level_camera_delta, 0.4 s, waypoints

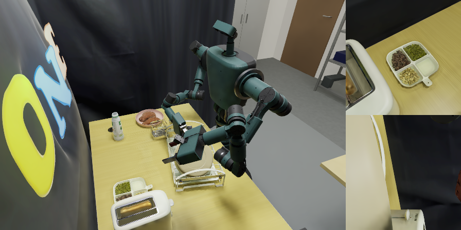R 87 755 868, 47 20 -86, -9 -96 -28, 62. L -12 598 621, -79 58 21, 25 0 97, 85. Camera 962, 0 56 83, 100 0 0

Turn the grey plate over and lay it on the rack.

R503551520512492522524 L500500500500500500501
